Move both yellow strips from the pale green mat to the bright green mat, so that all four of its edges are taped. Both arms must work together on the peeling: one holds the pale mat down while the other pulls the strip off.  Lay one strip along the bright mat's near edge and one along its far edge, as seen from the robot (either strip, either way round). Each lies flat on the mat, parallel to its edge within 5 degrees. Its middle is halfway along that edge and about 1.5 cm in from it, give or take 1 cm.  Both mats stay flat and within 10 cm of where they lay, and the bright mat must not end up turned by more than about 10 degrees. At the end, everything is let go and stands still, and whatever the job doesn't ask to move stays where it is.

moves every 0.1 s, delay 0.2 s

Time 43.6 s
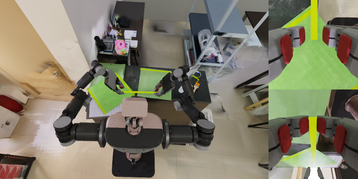C560 R556800416459591502494500400017e605734362 L477792417541591500497501400048e404719371

hold
hold
hold
hold
hold
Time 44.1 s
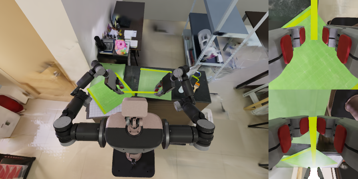C560 R556800416459591502494500400017e605734362 L477792417541591500497501400047e404719371

hold
hold
hold
hold
hold
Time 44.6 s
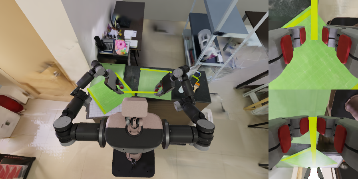C560 R556800416459591502494500400017e605734362 L477792417541591500497501400046e404719371

hold
hold
hold
hold
hold
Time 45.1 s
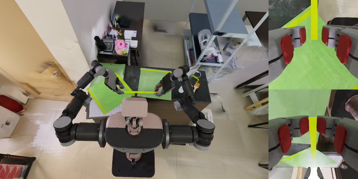C560 R556800416459591502494500400017e605734362 L477792417541591500497501400044e404719371

hold
hold
L503505500500500500495
L506510500
L505511500
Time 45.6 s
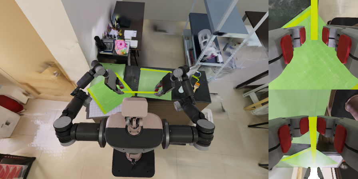C560 R556800416459591502494500400017e605734362 L477792417541591500497501400041e404719371

L504511499
L503510499500501500493
L502509499500501500493
L501505500
L500501500500500500505e504504499
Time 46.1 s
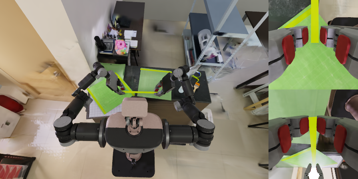C560 R556800416459591502494500400017e605734362 L479797417541591500497501400032e405721371

Le504504499
hold
hold
hold
hold
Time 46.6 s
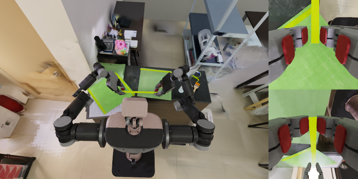C560 R556800416459591502494500400017e605734362 L479798417541591500497501400033e406723370

hold
hold
hold
hold
hold
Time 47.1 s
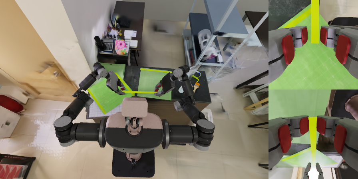C560 R556800416459591502494500400017e605734362 L479798417541591500497501400035e406723370

hold
hold
hold
hold
hold
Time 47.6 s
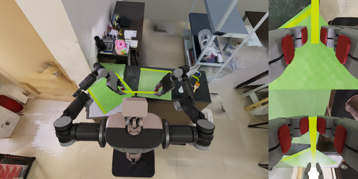C560 R556800416459591502494500400017e605734362 L479798417541591500497501400036e406723370

hold
hold
hold
hold
hold
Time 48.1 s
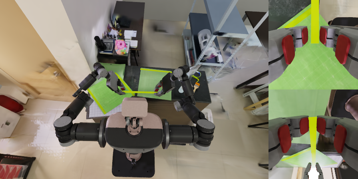C560 R556800416459591502494500400017e605734362 L479798417541591500497501400035e406723370

hold
hold
hold
hold
hold
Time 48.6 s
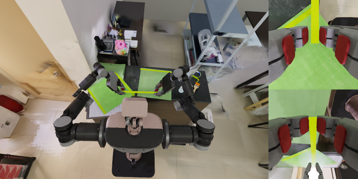C560 R556800416459591502494500400017e605734362 L479798417541591500497501400033e406723370

hold
hold
hold
hold
hold
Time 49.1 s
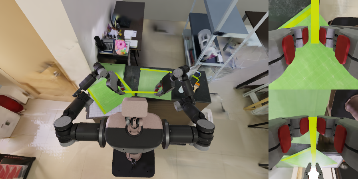C560 R556800416459591502494500400017e605734362 L479798417541591500497501400031e406723370

hold
hold
hold
hold
hold
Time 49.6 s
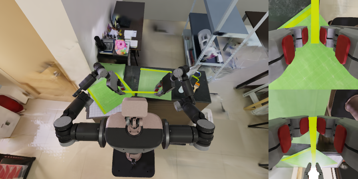C560 R556800416459591502494500400017e605734362 L479798417541591500497501400032e406723370

hold
hold
hold
L500501499
L500501498
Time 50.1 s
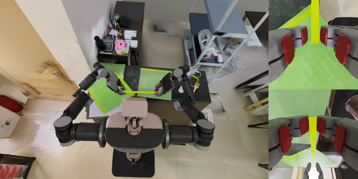C560 R556800416459591502494500400017e605734362 L479798417541591500497501400035e406723370

L500501499
L500501500500500500487
L500501500500500500485
hold
L500500499500500500505
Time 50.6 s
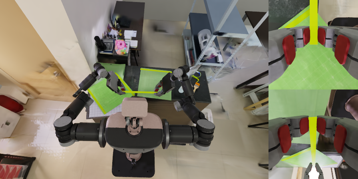C560 R555800416459591502495500400017e605734362 L480798417541591500496502400017e406723370

hold
hold
hold
hold
hold
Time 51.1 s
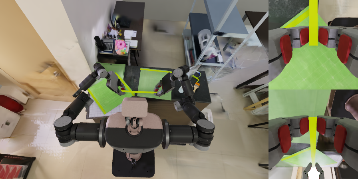C560 R555800416459591502495500400017e605734362 L480798417541591500496502400018e406723370

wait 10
R500499500500500500513
R500499500500500500513
R500498500501500500515
R500498500500500500516
hold
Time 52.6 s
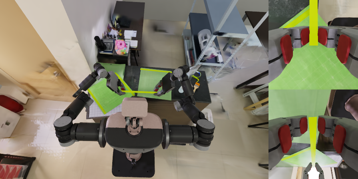C560 R555799416459591502495500400032e605734362 L480798417541591500496502400018e406724370

hold
hold
hold
hold
hold
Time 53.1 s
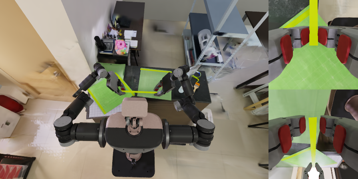C560 R556799416460591502495500400039e605733362 L480798417541591500496502400018e406724370

hold
hold
hold
hold
hold
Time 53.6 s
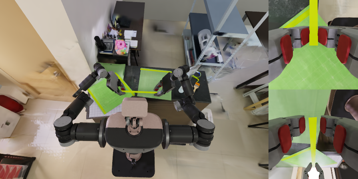C560 R556799416460591502495500400040e605733362 L480798417541591500496502400018e406724370

hold
hold
hold
hold
hold
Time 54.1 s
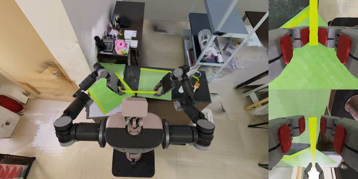C560 R556799416460591502495500400042e605733362 L480798417541591500496502400018e406724370

hold
hold
hold
hold
hold
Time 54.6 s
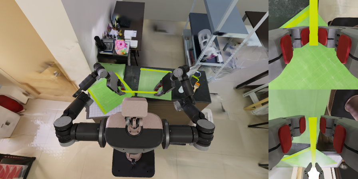C560 R556799416460591502495500400040e605733362 L480798417541591500496502400018e406724370

hold
R505492500 L493499500
R509484500 L486498500
R510482509504497496508 L474497501
R511482517507493493508 L465495500500499500500
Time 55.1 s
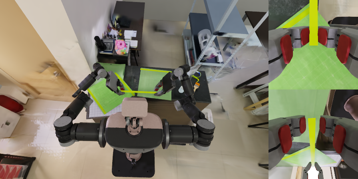C560 R557797416459591502495500400039e605731363 L478798417541591500497502400018e404724370

R508488529511487488500 L456497504500494501500
R505495538515484483507 L453499507500490501500
R504497541516482481509 L450500509499488501500
R503497542517481481500 L450501509499487501500
R502496543517481481505 L451501509500486501500
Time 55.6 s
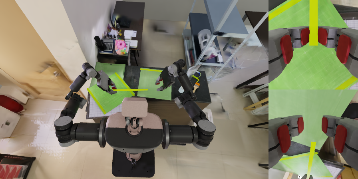C560 R562791430479597513518517403050e602721366 L456796419540592504507502400018e390726367

R503497542517481481506 L450501509500486501500
R505499541517482481500 L451501509500486501500
R504500542517481481505 L451501510500486501500
R506507542516481480510 L452502509499487501500
R506513541516481480500 L453503508499488501500
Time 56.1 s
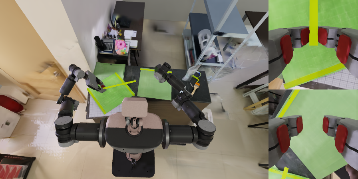C560 R564789454504591542560531426057e595719367 L430796424536592514532501405018e376729361

R509517540516482481505 L455505507500489501500
R510519540516482481506e509540488 L457507507500490501500
R510518541517482481505e510540486 L462507505500491500500
R509521539516482481506 L465507504500492500500
R509519534513485484500 L474506503500495501500
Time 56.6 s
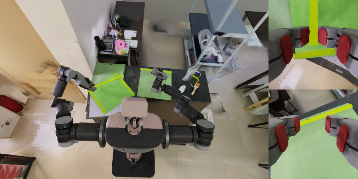C560 R568794479514568572591520463069e597733363 L406799429531593520552501414018e367728356

R509516529510488487505 L484504502500497500500
R506516519505493493505e494511493 L492502501
R505513513501498498500e485507494 L498500500
R501508506
R498501501
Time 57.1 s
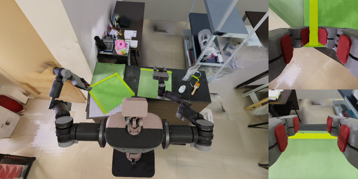C560 R573803495510550586599503486073e600742359 L396801430529593522558501418018e364729353

hold
hold
hold
hold
hold
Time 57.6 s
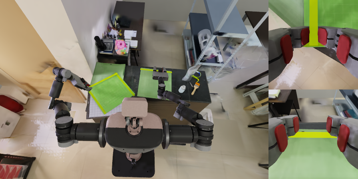C560 R572805495510551586599503487073e598742359 L396801430529593522558501418018e364729353

hold
hold
hold
hold
hold
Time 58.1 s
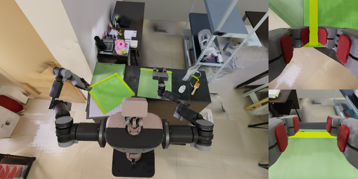C560 R572805495510550586599503487073e598742359 L396801430529593522558501418018e364729353

hold
hold
hold
hold
hold
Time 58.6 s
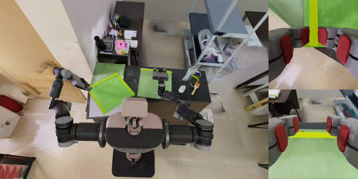C560 R572805495510550586599503487073e598742359 L396801430529593522558501418018e364729353

hold
hold
hold
hold
hold
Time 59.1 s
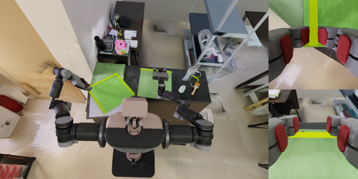C560 R572805495510550586599503487073e598742359 L396801430529593522558501418018e364729353

hold
hold
hold
hold
hold
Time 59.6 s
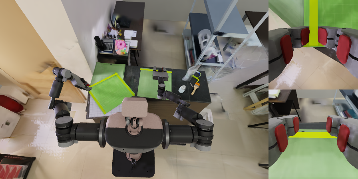C560 R572805495510550586599503487073e598742359 L396801430529593522558501418018e364729353

hold
hold
hold
hold
hold
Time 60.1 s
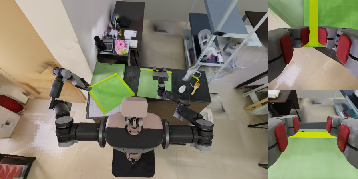C560 R572805495510550586599503487073e598742359 L396801430529593522558501418018e364729353

hold
hold
hold
hold
hold
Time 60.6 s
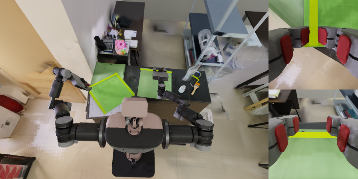C560 R572805495510550586599503487073e598742359 L396801430529593522558501418018e364729353

hold
hold
hold
hold
hold
